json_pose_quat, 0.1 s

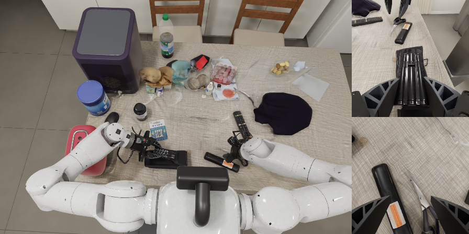R 287 -197 87, 24 26 -93, 72 -69 -1, 63. L 257 151 128, -11 -76 -64, -99 11 3, 41. Camera -24 59 1234, 39 2 -92, 5 -100 0
{"right": {"position": [0.287, -0.197, 0.087], "rotation": [0.074, -0.905, -0.385, -0.167], "gripper": 0.063}, "left": {"position": [0.257, 0.151, 0.128], "rotation": [0.325, 0.609, -0.671, 0.271], "gripper": 0.041}}

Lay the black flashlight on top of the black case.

{"right": {"position": [0.246, -0.218, 0.071], "rotation": [0.105, -0.846, -0.492, -0.176]}, "left": {"position": [0.251, 0.177, 0.116], "rotation": [0.337, 0.579, -0.697, 0.256], "gripper": 0.029}}
